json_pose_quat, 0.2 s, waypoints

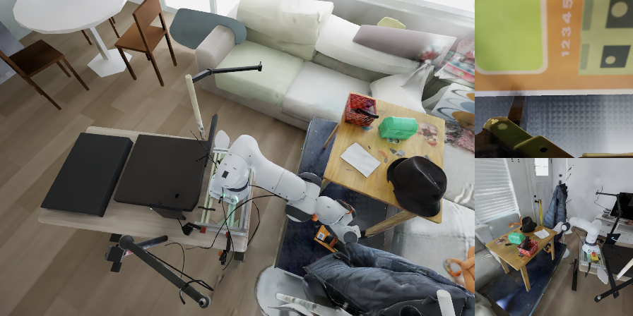R 662 -61 2, 17 34 -93, -89 46 1, 87. Camera 68 -441 1499, -7 47 -88, 99 15 0
{"arm": {"position": [0.662, -0.061, 0.002], "rotation": [0.161, -0.507, 0.840, 0.103], "gripper": 0.087}}

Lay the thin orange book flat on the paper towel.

{"arm": {"position": [0.664, -0.066, 0.004], "rotation": [0.160, -0.490, 0.852, 0.097]}}
